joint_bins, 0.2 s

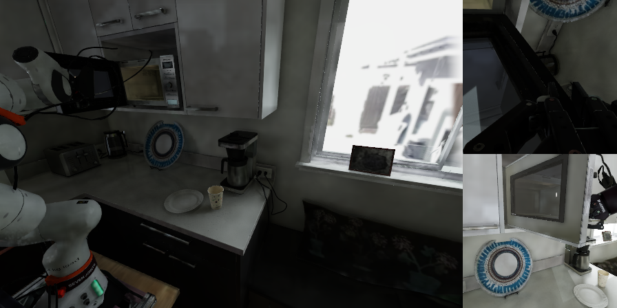R joints 40 -43 1 -133 -8 151 -80, 387 324 578, 71 51 -49, -40 -28 -87, 22. Camera -188 -683 644, 86 36 -36, 38 -92 -2

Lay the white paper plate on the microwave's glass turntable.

116 127 134 121 124 131 139 63
